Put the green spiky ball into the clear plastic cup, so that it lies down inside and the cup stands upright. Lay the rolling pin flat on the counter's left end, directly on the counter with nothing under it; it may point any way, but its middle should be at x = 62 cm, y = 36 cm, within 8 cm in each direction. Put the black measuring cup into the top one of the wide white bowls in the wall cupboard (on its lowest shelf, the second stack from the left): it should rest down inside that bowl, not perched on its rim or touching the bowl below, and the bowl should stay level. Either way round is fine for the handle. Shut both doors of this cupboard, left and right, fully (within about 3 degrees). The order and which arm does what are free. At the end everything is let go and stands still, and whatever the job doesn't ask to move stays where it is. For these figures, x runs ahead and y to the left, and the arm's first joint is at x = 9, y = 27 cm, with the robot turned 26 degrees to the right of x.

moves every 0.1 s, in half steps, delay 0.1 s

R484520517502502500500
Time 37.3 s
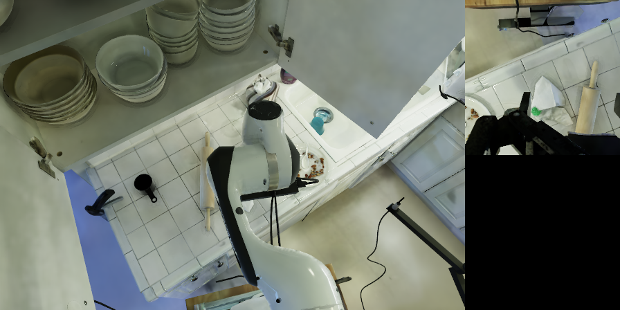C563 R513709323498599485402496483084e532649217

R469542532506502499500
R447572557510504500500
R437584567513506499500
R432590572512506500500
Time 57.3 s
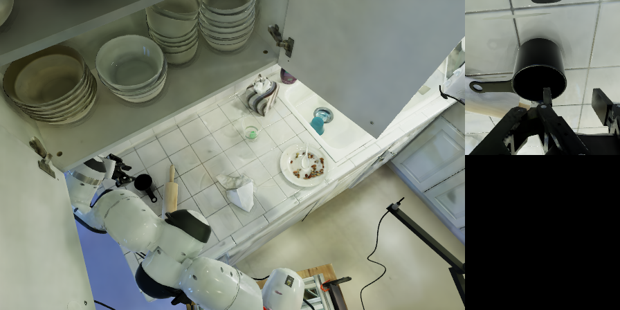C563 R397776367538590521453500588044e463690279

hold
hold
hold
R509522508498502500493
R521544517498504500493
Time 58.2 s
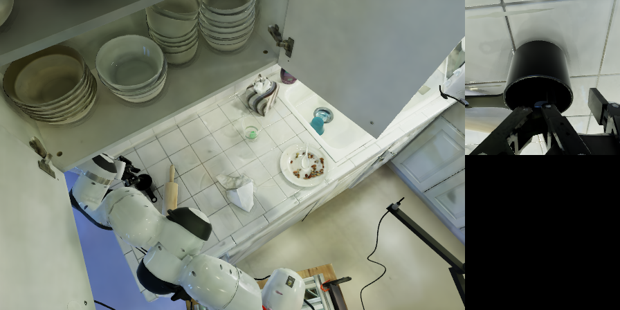C563 R402789370539590519455501589037e463692281

R505512507
R502504502
hold
hold
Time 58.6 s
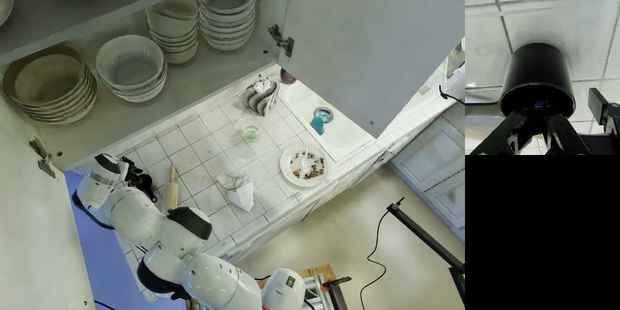C563 R403790371539590519455501589037e463692281

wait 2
R500500500500500500464
R500500500500500500464
R500500500500500500467
R500500500500500500476
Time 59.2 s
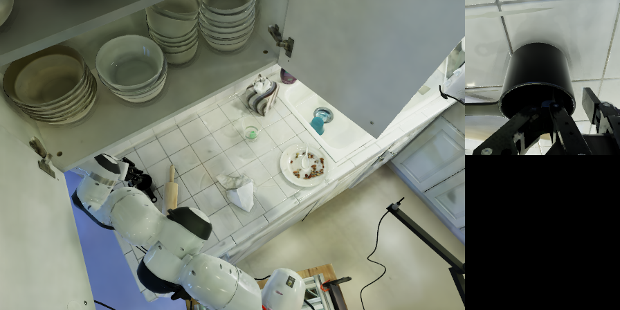C563 R403790371539590519455500589015e463692281

R500498500500500500486
R500498500500500500494
R500470500500500500495
R502442500500498500495
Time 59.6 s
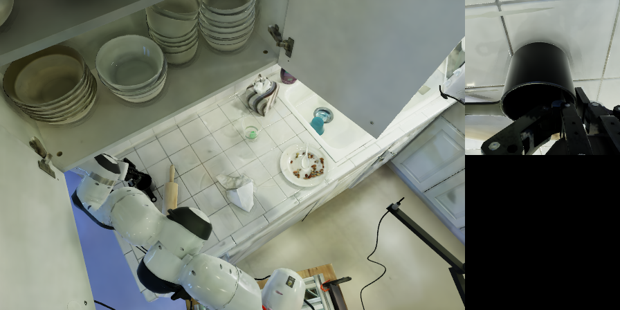C563 R403789371539590519455500589006e464690280

R509422496503482496495
R519426490506466493495
R524458484510454492495
R526478485509450494495
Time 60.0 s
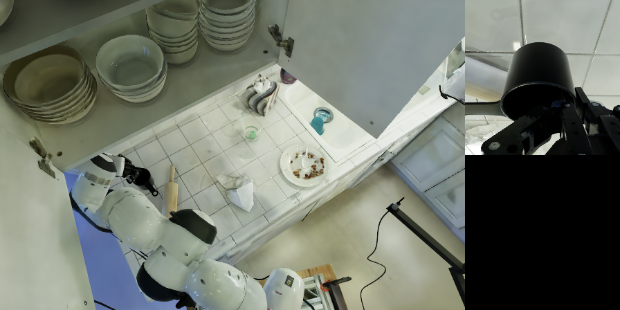C563 R405774369537588531436500577006e469679275

R529488488509448494495
R531482488507448493495
R536460485505448495495
R544448485503448496495
